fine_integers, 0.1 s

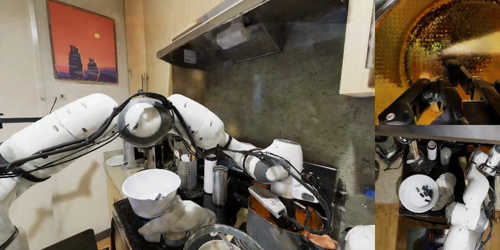R 697 -314 41, -1 -5 -100, 49 87 -5, 16. Camera 134 -459 502, 64 76 -13, 76 -65 -1
69746,-31394,4071,7904,30358,-836,1583

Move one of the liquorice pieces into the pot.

70525,-31916,2393,7595,30200,-157,1602
